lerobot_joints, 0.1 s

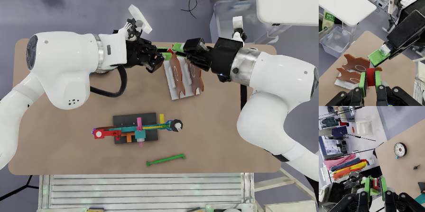R joints -51 50 92 -99 -18 151 57, 691 -87 386, 37 79 -49, -26 -41 -87, 18. L joints 26 53 -83 -78 18 138 13, 681 -45 381, 18 -83 -53, -77 -45 45, 14. Camera 476 10 1020, 8 -6 -99, 0 -100 6
{"right_j1.pos": -51.0, "right_j2.pos": 50.2, "right_j3.pos": 91.9, "right_j4.pos": -99.4, "right_j5.pos": -18.2, "right_j6.pos": 150.8, "right_j7.pos": 57.4, "right_grip.pos": 22, "left_j1.pos": 26.2, "left_j2.pos": 53.0, "left_j3.pos": -82.7, "left_j4.pos": -78.0, "left_j5.pos": 18.0, "left_j6.pos": 137.7, "left_j7.pos": 12.7, "left_grip.pos": 17}

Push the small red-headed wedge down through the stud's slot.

{"right_j1.pos": -51.2, "right_j2.pos": 50.2, "right_j3.pos": 91.9, "right_j4.pos": -99.5, "right_j5.pos": -18.2, "right_j6.pos": 150.8, "right_j7.pos": 57.4, "right_grip.pos": 0, "left_j1.pos": 26.2, "left_j2.pos": 53.0, "left_j3.pos": -82.7, "left_j4.pos": -78.0, "left_j5.pos": 18.0, "left_j6.pos": 137.7, "left_j7.pos": 12.7, "left_grip.pos": 0}
